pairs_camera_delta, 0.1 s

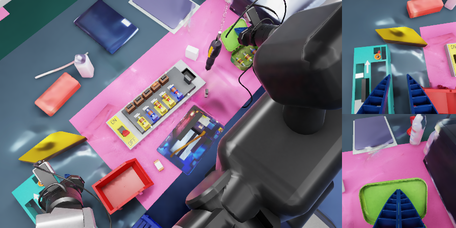R 273 -344 1242, -43 -38 82, 82 -54 18, 0. L -336 208 927, -37 -17 91, 78 -59 21, 31. Camera 1150, 0 -33 -94

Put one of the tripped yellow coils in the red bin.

R: position x=+0 y=+3 z=-6 rotation rx=+0.1 ry=-0.3 rz=+0.2 | L: position x=+0 y=+0 z=+0 rotation rx=+0.1 ry=+0.0 rz=+0.0 grip=-2
